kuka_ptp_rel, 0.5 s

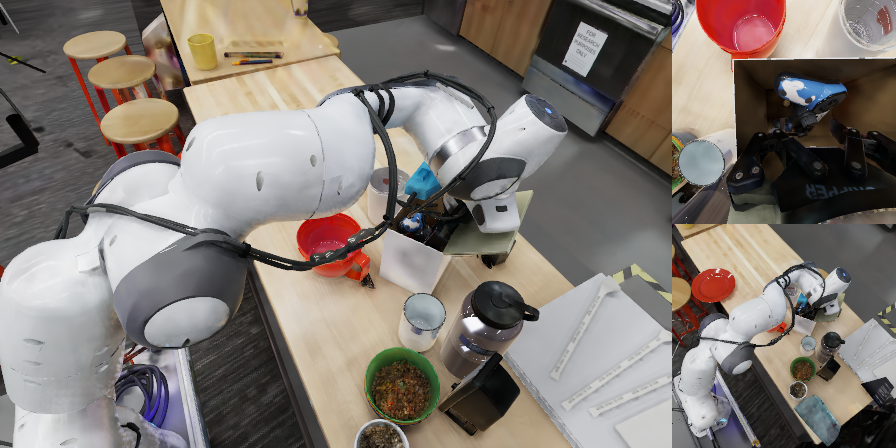R joints 0 24 1 -84 15 99 56, 645 74 91, -15 25 -96, 86 52 0, 70. Camera 250 -289 697, 29 60 -75, 90 -44 0

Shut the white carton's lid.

PTP_REL {A1 3.13, A2 -5.06, A3 -0.77, A4 5.96, A5 -12.54, A6 -3.10, A7 4.97}
GRIP(69.9)
